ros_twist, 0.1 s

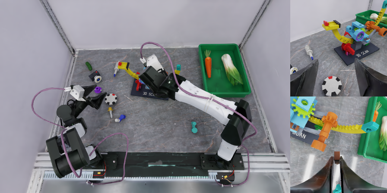R 326 -39 229, 80 -10 -59, 24 -85 47, 9. L 298 279 204, 77 -62 15, -63 -77 1, 65. Camera -149 24 948, 48 4 -88, 1 -100 -4

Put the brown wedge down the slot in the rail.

right_twist: {linear: {x: 0.036, y: 0.072, z: -0.017}, angular: {x: 0.49, y: -0.41, z: -0.28}}
right_gripper: {position: 0.000}
left_twist: {linear: {x: 0.000, y: 0.000, z: 0.000}, angular: {x: 0.00, y: 0.00, z: 0.00}}
left_gripper: {position: 0.066}
